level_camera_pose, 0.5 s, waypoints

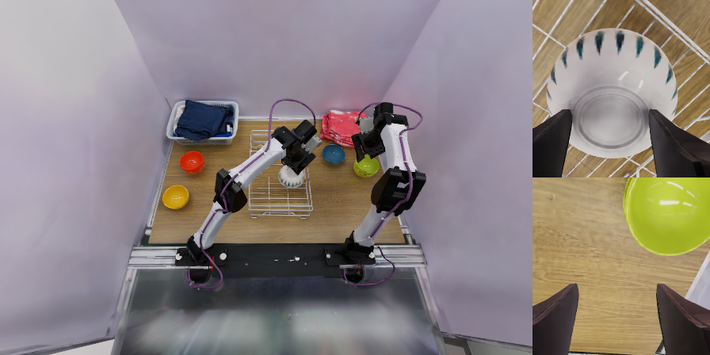R 431 775 545, 2 96 28, 96 -10 25, 56. L 126 783 493, 33 91 25, 64 -2 -77, 55. Camera 952, 1 87 49, 100 -1 0
R608694386502596528596490525056 L532696373533591525564498423055

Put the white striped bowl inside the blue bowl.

R592683380473586544596526508056 L524681375550583523571475434014
